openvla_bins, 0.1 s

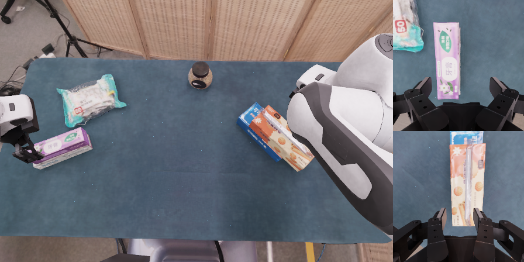R 295 -6 649, -1 35 94, 74 -62 24, 42. L -469 36 693, 0 37 93, 40 85 -33, 85. Camera 842, 0 -35 -94

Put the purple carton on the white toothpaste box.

128 128 128 128 128 128 126 128 128 128 128 128 128 254
